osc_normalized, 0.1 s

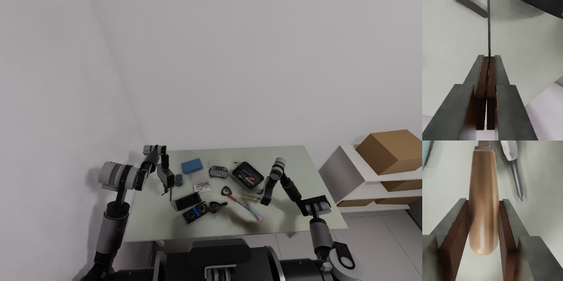R 413 -326 77, 0 0 -100, 91 -41 0, 17. L 483 278 116, -35 10 -93, -78 -58 23, 1. Camera -40 27 1152, 67 -4 -74, -5 -100 0

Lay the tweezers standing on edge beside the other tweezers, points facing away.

[0.000, 0.000, 0.000, 0.000, 0.000, 0.000, 1.00, 0.033, 0.046, 0.019, 0.011, -0.018, 0.132, 1.00]
